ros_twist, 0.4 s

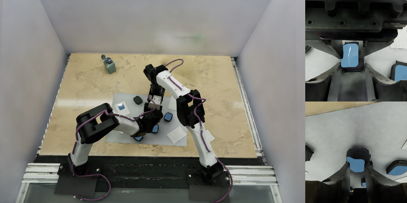R 366 -30 32, 0 1 -100, -19 -98 -1, 29. L 337 -29 21, 89 -15 -43, -17 -99 0, 41. Camera -156 -34 966, 50 1 -86, 6 -100 2

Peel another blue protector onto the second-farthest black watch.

right_twist: {linear: {x: 0.001, y: -0.006, z: 0.000}, angular: {x: 0.00, y: 0.00, z: 0.00}}
right_gripper: {position: 0.028}
left_twist: {linear: {x: 0.000, y: 0.000, z: 0.000}, angular: {x: 0.00, y: 0.00, z: 0.00}}
left_gripper: {position: 0.036}
